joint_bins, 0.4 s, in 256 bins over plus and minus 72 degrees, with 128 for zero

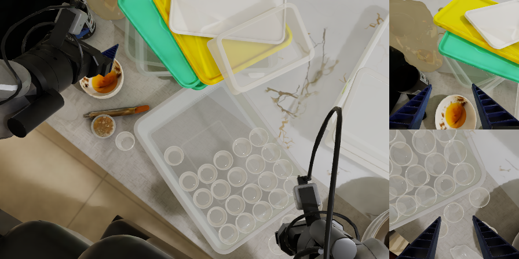R joints -18 -61 23 -139 -55 91 -72, 266 -217 86, 21 17 -96, 65 -76 1, 55. L joints -11 99 -40 -139 5 47 -7, 386 331 151, 76 0 -64, 1 -100 1, 71. Camera 200 -5 965, 14 8 -99, 51 -86 0

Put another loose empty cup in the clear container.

129 129 133 132 133 124 127 135 117 130 124 133 165 130 148 154
